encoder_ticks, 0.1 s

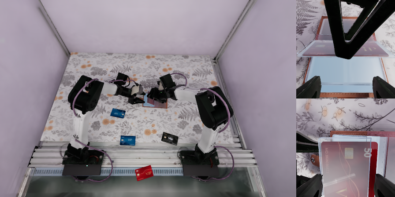R joints 28 109 60 -10 -21 40, 357 -55 40, 27 54 -80, -5 -82 -57, 56. L joints -23 127 70 -1 58 52, 360 0 27, -6 -89 -45, -100 6 3, 58. Camera -110 4 850, 49 -4 -87, 0 -100 4
2362,3283,2734,1929,1806,2504,56,1787,3499,2845,2040,2708,2644,58

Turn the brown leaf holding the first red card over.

2362,3283,2734,1929,1806,2504,51,1765,3510,2850,2085,2693,2605,58
